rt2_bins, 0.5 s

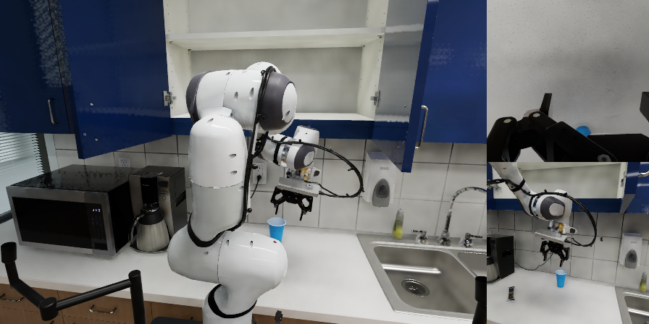R 459 -137 297, 7 16 -99, 6 99 16, 87. Camera -499 -114 759, 96 15 -26, 15 -99 0

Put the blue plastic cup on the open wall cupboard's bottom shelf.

0 204 131 81 132 62 179 0
